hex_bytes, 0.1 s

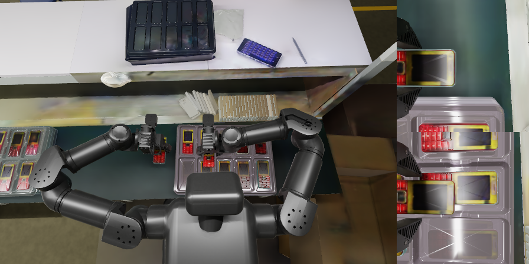R 48 1046 269, 1 100 0, 100 -1 -1, 68. L -194 1030 282, -1 100 0, 100 1 -2, 60. Camera 1144, 0 94 35, 100 1 0

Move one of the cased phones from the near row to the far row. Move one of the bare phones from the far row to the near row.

8027FC7FC8008008005CF80080080080080080098F
